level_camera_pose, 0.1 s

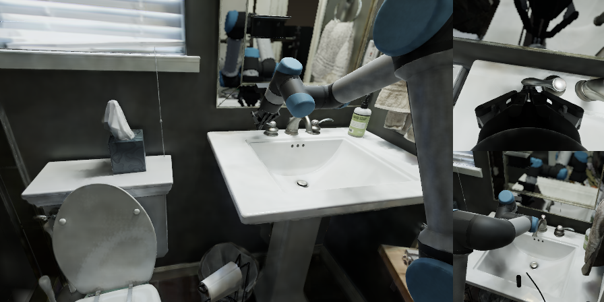R 156 337 947, -19 87 45, 93 1 37, 1. Camera 512, 2 44 90, 100 -5 0
R539584487481587545593501537001

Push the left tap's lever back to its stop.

R539584486481587546593501537000
